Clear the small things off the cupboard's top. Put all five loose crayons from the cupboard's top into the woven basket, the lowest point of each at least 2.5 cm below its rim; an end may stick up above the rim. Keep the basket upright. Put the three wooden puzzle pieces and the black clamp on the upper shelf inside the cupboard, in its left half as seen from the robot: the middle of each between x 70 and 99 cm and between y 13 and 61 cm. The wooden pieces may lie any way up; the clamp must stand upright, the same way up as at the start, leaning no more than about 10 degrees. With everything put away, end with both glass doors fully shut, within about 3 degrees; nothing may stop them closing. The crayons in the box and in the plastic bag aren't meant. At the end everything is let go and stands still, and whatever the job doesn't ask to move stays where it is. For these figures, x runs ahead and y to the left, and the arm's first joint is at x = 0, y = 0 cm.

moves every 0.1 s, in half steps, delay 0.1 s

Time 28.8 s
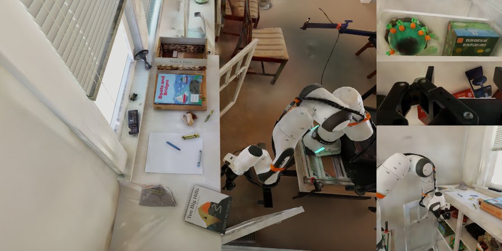C563 R552817322467592477506478403079e643680367

R529310553496548470500
R522312550495548472500
R517314547494546474500
R510318547496546475500
R503320552498544476500
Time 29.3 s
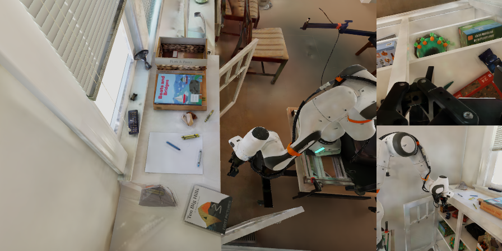C563 R559784334480596483472478406079e665660370

R481324558499546474500
R460326562500548472500
R431342569506554478500
R406358576511556485500
R384390579523560499500
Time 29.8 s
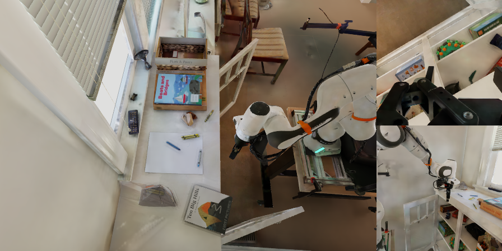C563 R558754347492599487441484421079e676655376

R371412578534564510500
R353440577541564516500
R340454575544566520500
R323470577545564521500
R310478579547564522500
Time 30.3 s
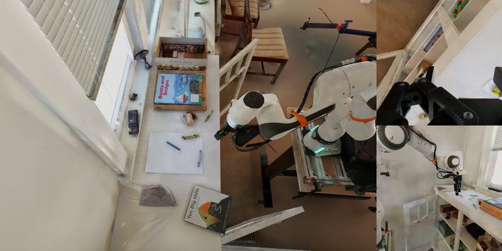C563 R540742365484598513415493448079e667659374

R312484573545560521500
R318488565544556520500
R344490545536544518500
R366490530531532515500
R396490512523522513500
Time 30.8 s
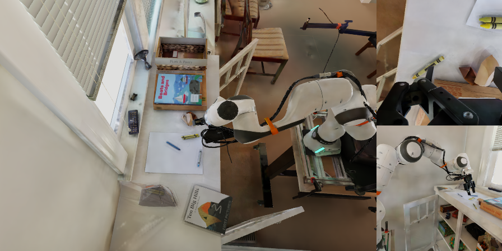C563 R517741380484591539403493478079e649672367

R418488502519514511500
R437488494514508508500
R449490492512504507500
R458492490509502505500
R465494489507500504500
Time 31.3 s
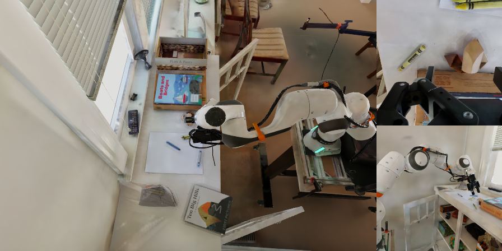C563 R510740382485588546402491485079e640681365

R468496487507500504500
R471498486504498505500
R471500486504498505500
R474500485505498503500
R474498485504498505500
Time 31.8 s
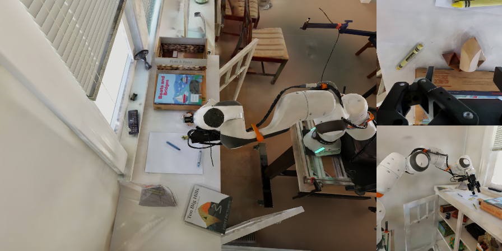C563 R509741382486587547401492485079e639684364

R476492486
R479482488502498505500
R487476490
R494478494
R499486497
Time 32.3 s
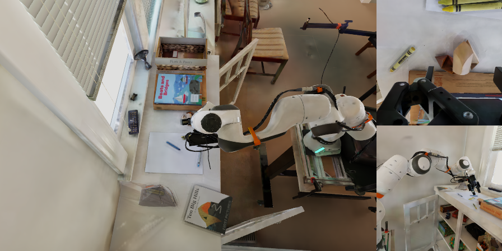C563 R506740381483586549402490484079e637687363

R503496499
R504502500
R504504500
R504504500
R504504500
R504504500
R504504500
R504504500
hold
